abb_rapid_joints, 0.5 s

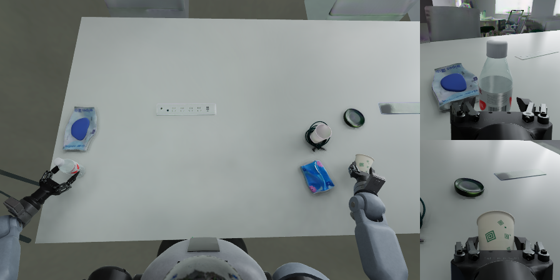R joints -104 32 57 96 69 -20 23, 396 -698 71, 64 -47 -60, -47 -87 17, 62. L joints -78 26 132 -68 -63 -22 54, 387 554 76, 82 -46 -35, -49 -87 0, 74. Camera 146 -2 1090, 34 -3 -94, -1 -100 3
T_ROB_R: MoveAbsJ [-103.6,31.7,56.6,96.2,69.0,-20.1,23.5], vmax, fine, tool0;
T_ROB_R: g_MoveTo 62.4;
T_ROB_L: MoveAbsJ [-77.8,25.8,131.9,-67.7,-62.6,-21.5,54.2], vmax, fine, tool0;
T_ROB_L: g_MoveTo 73.9;

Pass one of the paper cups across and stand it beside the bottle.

T_ROB_R: MoveAbsJ [-105.0,31.8,59.7,97.9,69.6,-21.8,23.8], vmax, fine, tool0;
T_ROB_R: g_MoveTo 60.7;
T_ROB_L: g_MoveTo 74.8;
